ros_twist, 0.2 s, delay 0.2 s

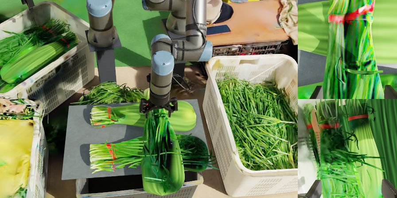R -254 -554 487, 0 1 -100, 92 39 0, 87. L 562 -84 442, 0 1 -100, 20 98 0, 88. Camera 1280 -354 1481, -61 19 -77, 27 96 3

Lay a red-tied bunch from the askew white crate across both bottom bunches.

right_twist: {linear: {x: 0.000, y: 0.000, z: 0.000}, angular: {x: 0.00, y: 0.00, z: 0.00}}
right_gripper: {position: 0.087}
left_twist: {linear: {x: 0.066, y: 0.290, z: 0.042}, angular: {x: 0.00, y: -0.01, z: 0.47}}
left_gripper: {position: 0.087}
